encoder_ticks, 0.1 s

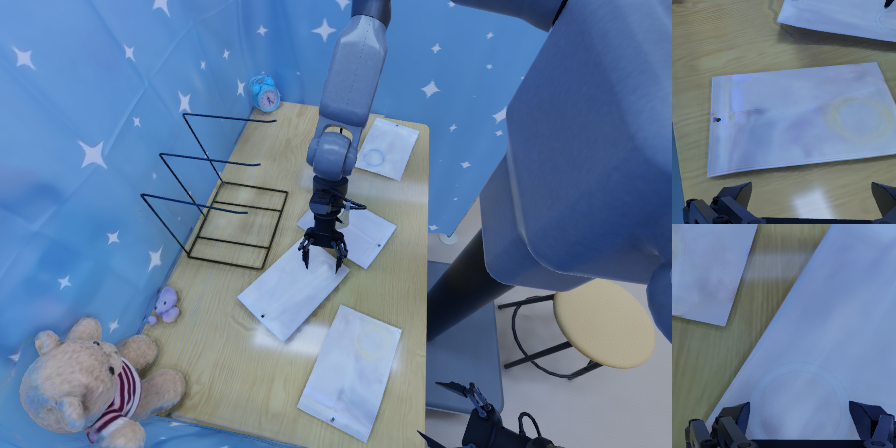R joints 23 61 -100 99 66 -22 -9, 372 34 28, 1 45 -89, 100 -2 0, 75. L joints 148 -69 -59 -129 -16 1 22, 117 300 103, 65 -26 -71, -37 -93 0, 89. Camera 289 319 764, 8 -49 -87, -99 -16 0
2312,2737,915,3171,2797,1793,1940,75,3730,1260,1375,579,1865,2055,2297,89

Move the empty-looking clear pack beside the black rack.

2290,2755,914,3143,2794,1802,1941,68,3730,1260,1375,579,1865,2055,2297,89
